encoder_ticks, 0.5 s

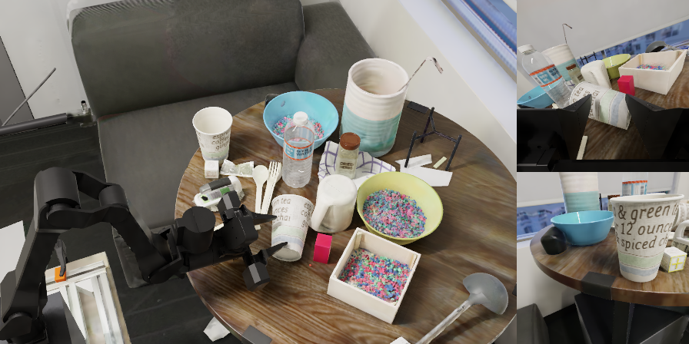R joints -5 118 40 67 -7 17, 489 -23 78, 98 3 -19, -3 -95 -31, 52. Camera 202 -591 989, 26 60 -76, 92 -40 0
1990,3394,2506,2806,1972,2238,52

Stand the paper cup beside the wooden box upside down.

2005,3473,2529,2869,1985,2124,52
